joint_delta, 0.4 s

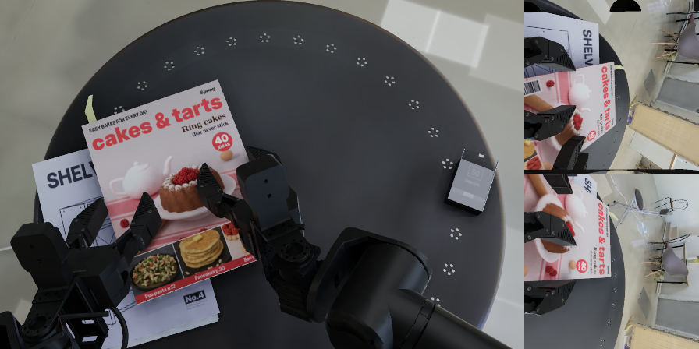R joints -48 -28 80 -101 -72 20 -33, 481 121 60, 59 57 -58, 65 -76 -9, 62. L joints 29 49 -19 -135 62 0 56, 383 244 62, 80 11 -59, 31 -92 25, 62. Camera 197 -8 941, 30 9 -95, 27 -96 0

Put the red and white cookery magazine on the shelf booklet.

R576550536439542482396498 L765606609489473341375498
